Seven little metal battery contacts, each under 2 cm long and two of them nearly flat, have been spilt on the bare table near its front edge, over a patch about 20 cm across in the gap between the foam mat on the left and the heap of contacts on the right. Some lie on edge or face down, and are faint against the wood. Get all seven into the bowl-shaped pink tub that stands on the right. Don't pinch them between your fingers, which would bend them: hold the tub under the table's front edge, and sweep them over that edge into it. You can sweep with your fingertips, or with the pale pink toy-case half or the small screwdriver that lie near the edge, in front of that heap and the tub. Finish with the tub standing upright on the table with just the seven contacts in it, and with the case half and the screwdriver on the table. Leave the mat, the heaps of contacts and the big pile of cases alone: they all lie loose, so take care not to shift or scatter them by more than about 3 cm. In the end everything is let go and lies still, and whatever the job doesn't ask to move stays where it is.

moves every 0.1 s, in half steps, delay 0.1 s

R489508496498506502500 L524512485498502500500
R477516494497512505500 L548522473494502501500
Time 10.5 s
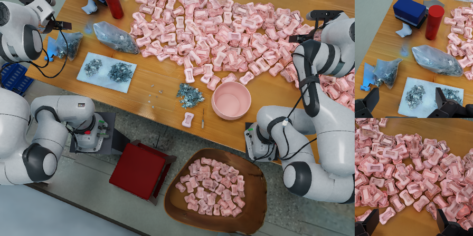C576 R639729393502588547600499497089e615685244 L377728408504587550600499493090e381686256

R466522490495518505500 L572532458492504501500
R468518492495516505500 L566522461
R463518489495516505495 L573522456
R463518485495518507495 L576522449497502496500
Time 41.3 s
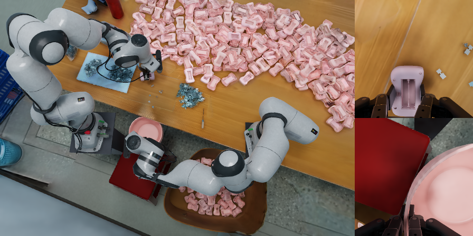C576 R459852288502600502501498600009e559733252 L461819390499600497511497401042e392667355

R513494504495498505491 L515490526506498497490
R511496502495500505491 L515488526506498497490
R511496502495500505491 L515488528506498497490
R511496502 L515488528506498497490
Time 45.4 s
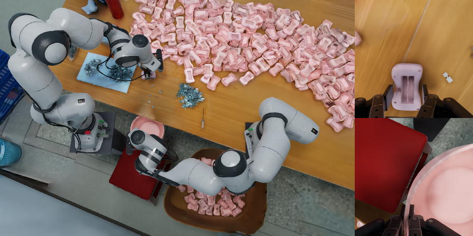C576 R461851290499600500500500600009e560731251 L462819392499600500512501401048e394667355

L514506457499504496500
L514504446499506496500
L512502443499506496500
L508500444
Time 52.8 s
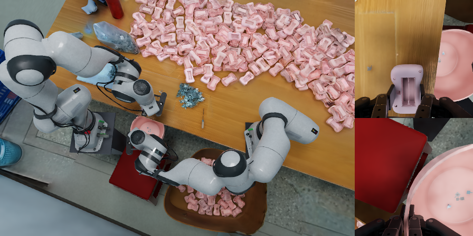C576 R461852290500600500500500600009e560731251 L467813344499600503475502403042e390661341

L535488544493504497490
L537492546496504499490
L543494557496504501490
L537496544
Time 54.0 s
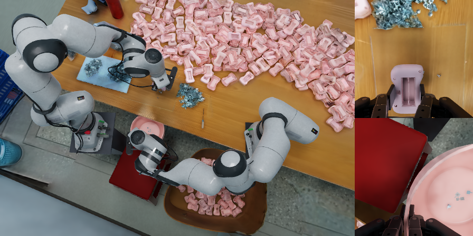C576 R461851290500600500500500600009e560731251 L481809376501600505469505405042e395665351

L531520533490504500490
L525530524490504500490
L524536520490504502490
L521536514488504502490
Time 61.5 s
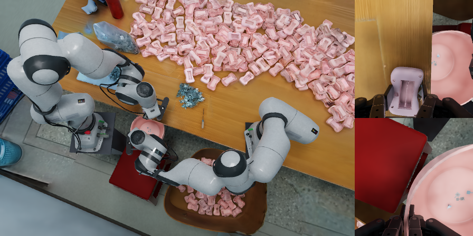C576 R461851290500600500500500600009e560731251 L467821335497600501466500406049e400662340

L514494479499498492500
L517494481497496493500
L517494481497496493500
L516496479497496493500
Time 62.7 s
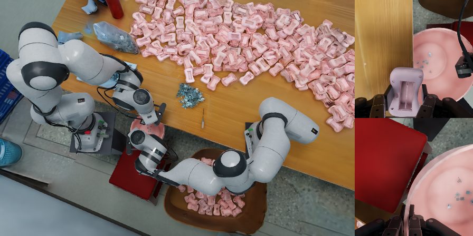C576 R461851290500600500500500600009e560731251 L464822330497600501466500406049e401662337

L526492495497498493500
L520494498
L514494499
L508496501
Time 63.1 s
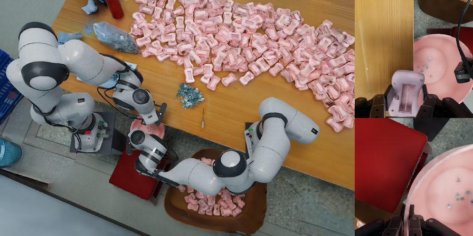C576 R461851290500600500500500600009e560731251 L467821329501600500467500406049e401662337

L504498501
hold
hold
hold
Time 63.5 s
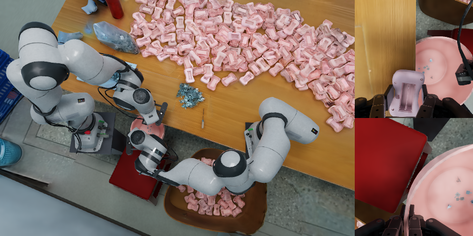C576 R461851290500600500500500600009e561731251 L467821329501600500467501406049e401662337

hold
R493500471500502500491 L501504506
R485500442500506500491 L505506513
R482500434500508498491 L507506515
R475502419502508498491 L512504520
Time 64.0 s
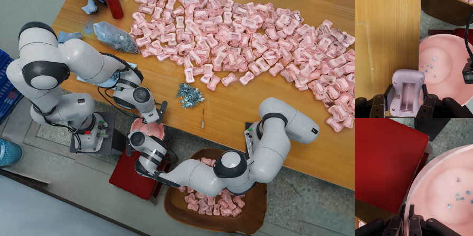C576 R460851283500600500504500600009e562732250 L467821332501600500470500405049e401662338

R470504414502510498491 L515502524500506500500
R470506428502510500491 L514502522498508500500
R473484434500516500491 L513502524498508500500
R477462441500522500491 L513502526498510502500
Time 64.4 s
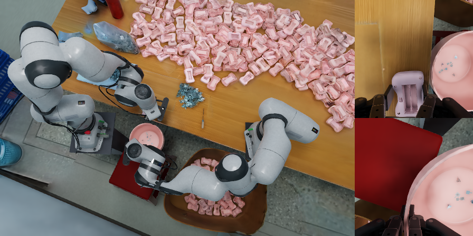C576 R457851273500600500509500600009e563733248 L469821336501600501471501404049e402662339

R481452451500522500491 L510504522498510502500
R488430466500524500491 L507504515498510502511
R496416480498526498491 L503506506498510502511
R504402489496530499491 L500506502498512502511e496510535
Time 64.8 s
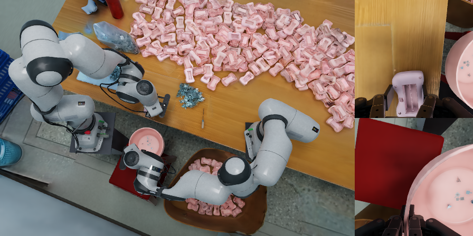C576 R455842267500600503523497597009e566731246 L471821339501600501471501404060e402663341

R507416495494524499491 L498506500498512502500e496510533
R516412497494526499491 L500502500498510502509
R522410496493528497491 L500500500498508502509
R524402498493530497491 L498498502498508502508
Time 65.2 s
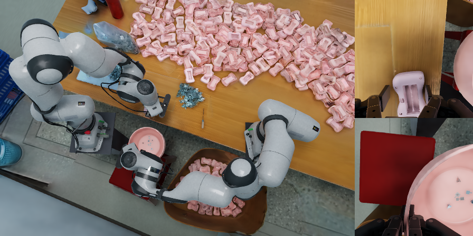C576 R455831267499600503535497594009e568726245 L471821339501600500470500405069e402663342

R522420496494524499491 L498498500498508500500
R524400496494530499491 L498472498498508500500
R528380497494538499491 L497448496498508500500
R532356498493546497491 L491426498498508502500e390500541
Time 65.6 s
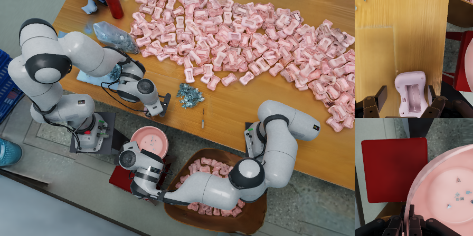C576 R457818267499600504549497587009e572719244 L472819340501600501470501405069e398663343

R534342498492550499491 L488410500498508502500e361510564
R544356506492552499491 L482400513496506499500e335526586
R554376516492554499491 L485392527493504495500
R565412533492552499491 L482398544492502491500
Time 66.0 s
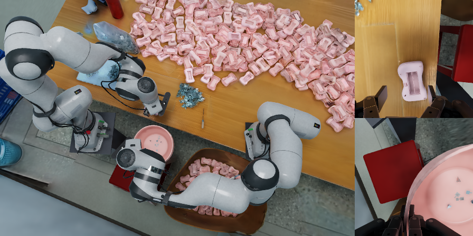C576 R460794267499600504570498571009e578710243 L469807341496600502468501405069e383663347

R571442544494550499491 L478406555494504491500
R563470541493538497491 L480430546497508493500
R568488548495536497491 L477436551499508494500
R573498554495538497491 L474440558503510495500
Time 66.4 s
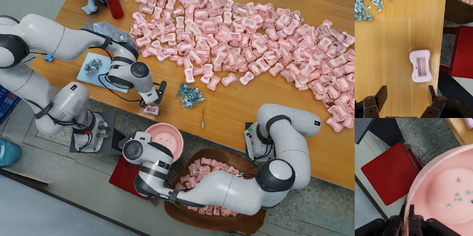C576 R468786273498600503585500553009e585704241 L465796348499600497471497404069e364669354

R566500551496534499491 L478448555505510495500
R573504554496534499491 L475444564505510495500
R575506555496536501491 L474442566505510495500
R569510552496534501491 L475446564506508497500
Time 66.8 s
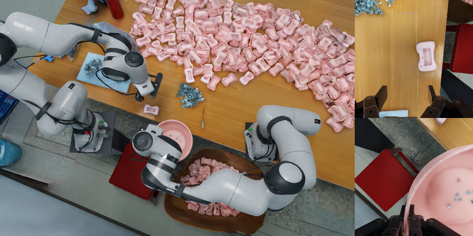C576 R478784281499600503593499536009e591703239 L461790355499600497470497405069e353673355

R569512556496536501491 L474442568506508497500
R570514560496538503491 L472440570507508497500e427546503
R561514556496534503491 L473444564507508497500e435544502
R564514557497536505491 L482458548507508497500
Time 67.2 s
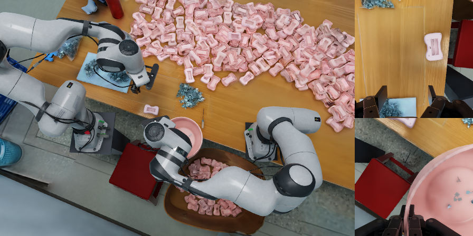C576 R490784290500600503599499515009e597701237 L456782364499600497471497404069e344678354

R566516559497538505491 L490474532506508497500
R559516554499534504491 L494486521507510497500
R562518558499536504491 L497492519508510499500
R564518561501538504491 L497494519508510499500
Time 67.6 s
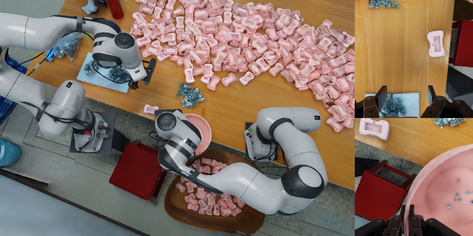C576 R498784297500600502600500499009e601700237 L456780365500600496470497405069e341680355

R558518558501536504491 L497494519508508501500
R561518564503536506491 L497494515506506499500
R563518568503538506491 L498494511
R558518562505534505491 L499494506
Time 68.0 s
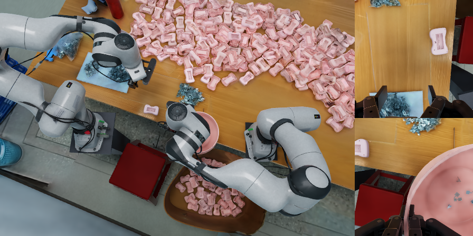C576 R507784305500600501598500479009e605700236 L456780367500600500467500405069e340681355

R563518566505536505491 L500496502
R565518567505538505491
R561518564507536505491
R565518565507538503491
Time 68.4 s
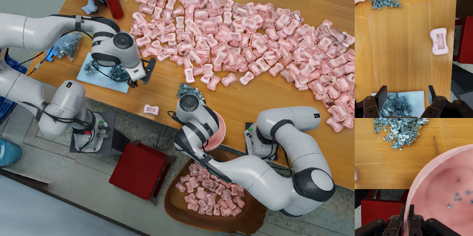C576 R517784313499600502592501461009e608701235 L456779367501600500467500406069e340682355

R568516569507540503491e509528484
R562516562505536503491e506526487
R567516565505536503491
R570516568505538503491
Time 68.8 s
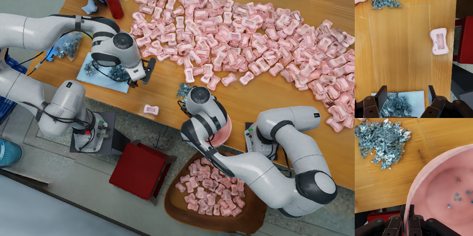C576 R526785321499600502583502444009e609702234 L456779367501600500467500406069e340682355

R565514565506534501491
R568514569506536501491 Le501504508
R572512572508538501491 Le501504508
R568512571508536499491
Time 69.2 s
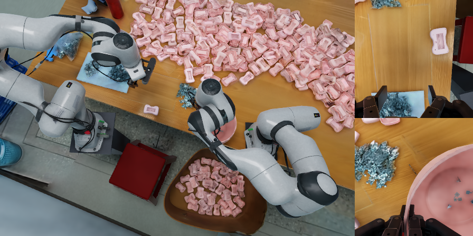C576 R535785329498600502571503430009e609703233 L455779367501600500467500406069e340682355

R573512576508538499491
R576512579507540497491
R571510576507536497491
R575510578507538497491
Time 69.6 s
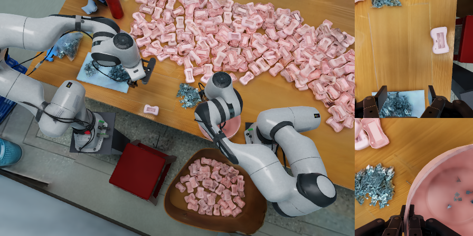C576 R544786337497600503556504418009e607705233 L455779367500600500467500406069e340682355

R582508578507540497491
R577508573507536495491
R581508574507538495491
R584508578507540493491
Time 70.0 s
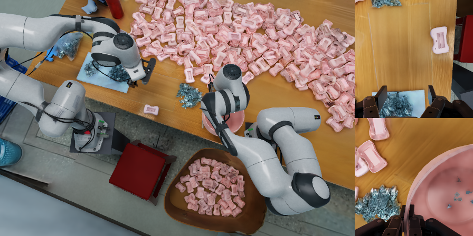C576 R554786347496600503538505407009e601706234 L455779367500600500467500406069e340682355

R579508573507536493491
R583506574507538493491
R587506575505540493491e420522521
R582506568505536493491e423522522
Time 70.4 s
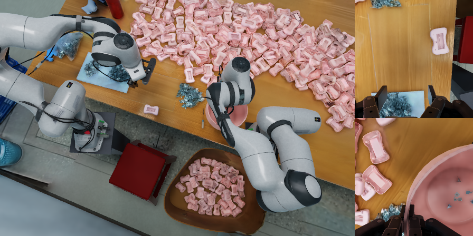C576 R562786354497600504521505402009e594706236 L456779367501600500467500406069e340682356

R587506571505538493491
R589506573505540493491 Le498506509
R581506566505538493491 Le498506509
R583520566505538493491
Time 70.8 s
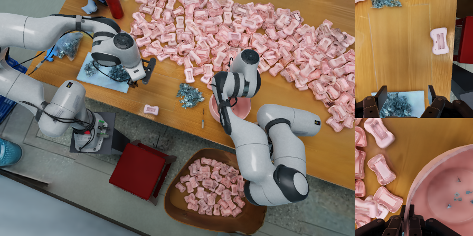C576 R573787365497600506500506400009e583706241 L456779367501600500467500406069e339683356

R583532564503538493491
R569536552501530494491
R547558534499520494491
R524578520499510496491e453490543
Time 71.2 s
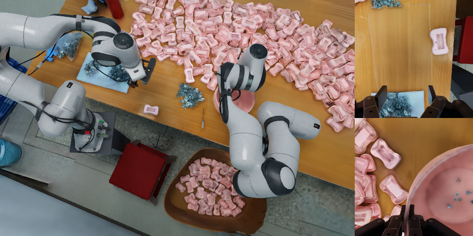C576 R582789371500600508486508401009e576707246 L456779367501600500467500406069e339683357

R512582510e465492533
R511576504
R513560502
R511548504
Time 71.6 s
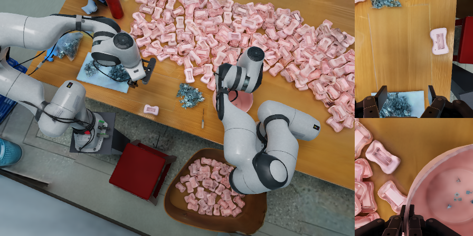C576 R582797372501600508483508402009e573707248 L456779367501600500467500406069e339683357

R511540504
R511536504
R513532504
R513530504
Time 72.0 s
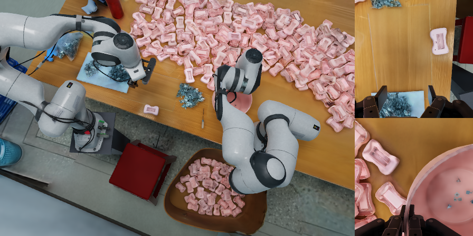C576 R582800372502600508483508402009e572707249 L456779367501600500467500406069e339683357

R513528504498496500514
R513526504498496500513e479500520
R513524504498496498536e479502518 Le499506508
R513522502498494498528 Le499508508
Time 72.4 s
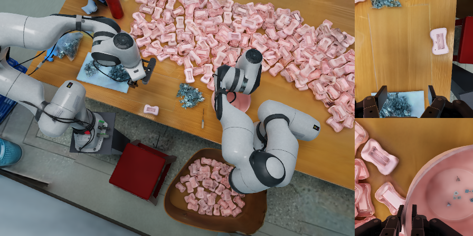C576 R581800372501600508482508402022e571706250 L456779367501600500467500406069e339683357

R513514502498494498522
R513504502498494498511
R509470502
R504442499
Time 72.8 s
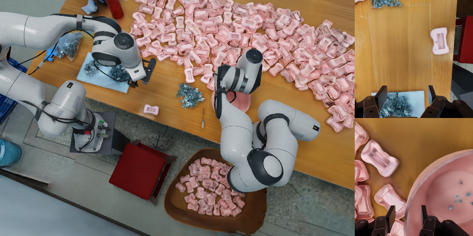C576 R583801373501600508483508402044e571706251 L456779367500600500467500406069e339684358

R504430497
R501426496
R503434493
R505442493501498494500
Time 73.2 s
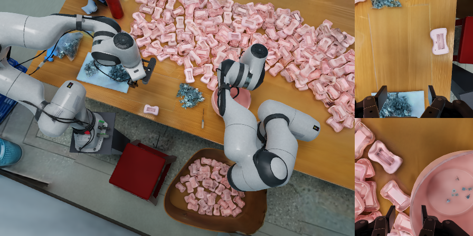C576 R582792373498600507484506402044e572705250 L456779367501600500467500406069e339684358

R507450493501498492500e496546478
R509458492501500492500e492548479
R511462492500500490500
R513466495502502489500
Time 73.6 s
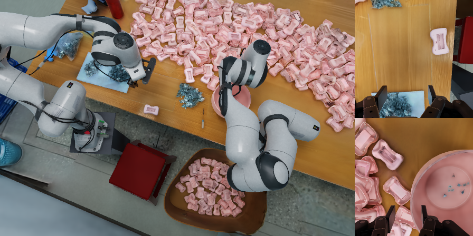C576 R581787373497600506485506401044e572706249 L456779367501600500467500406069e339684358

R513466495502502489500
R513468495501502492500
R511468496501502492500
R511474496501504492500
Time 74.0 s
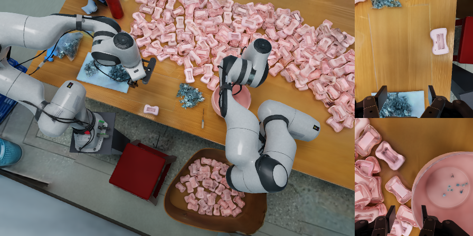C576 R582784373498600507486507401044e572708248 L456779367501600500467500406069e339684358

R511480496501504492500 Le499506506
R511486494499504492500 Le499506506
R513488494499504492500
R513488494499504492500
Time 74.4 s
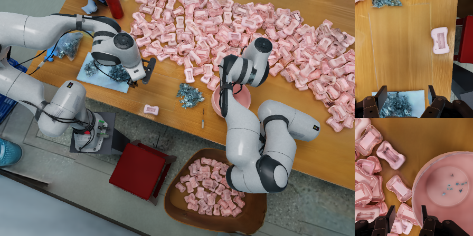C576 R581783373498600507486507401044e572708248 L456779367500600500467500406069e339684358

R513488495501504492500
R510488498501504492500
R506492499501504494500
R504494501
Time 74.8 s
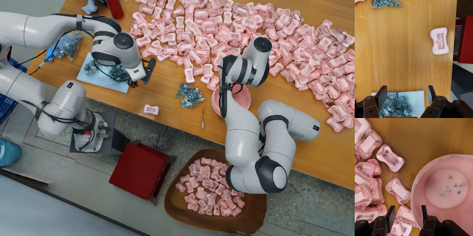C576 R583781372501600507485507401044e572710248 L456779367501600500467500406069e339685359

hold
hold
R500504500
R498504498
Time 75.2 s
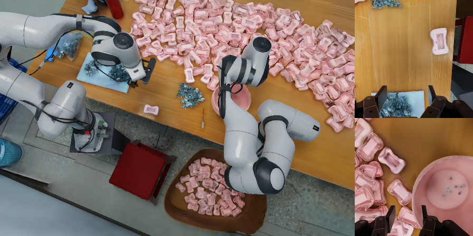C576 R583781372502600508484508402044e571711247 L456779367501600500467500406069e338685359

R498504498
R498504498
R498504498
R498504498
R498504498
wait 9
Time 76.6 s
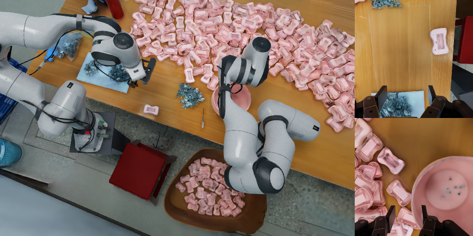C576 R583781372502600507484507402044e571711248 L456779367501600500467500406069e338685359

hold
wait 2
R498498502
R499498504
hold
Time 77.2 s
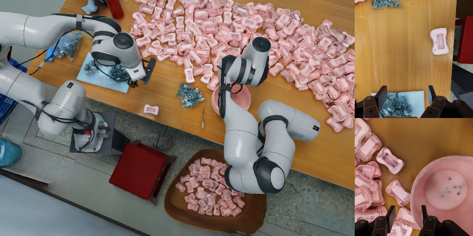C576 R583781372502600507484507402044e571711248 L456779367501600500467500406069e338685359

hold
hold
hold
hold
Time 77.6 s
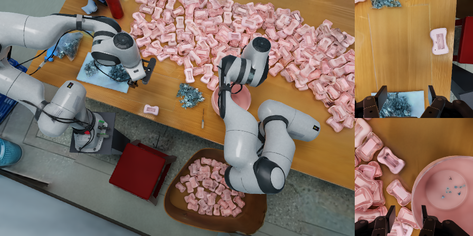C576 R583781372502600507484507402044e571711248 L456779367501600500467500406069e338685359

done
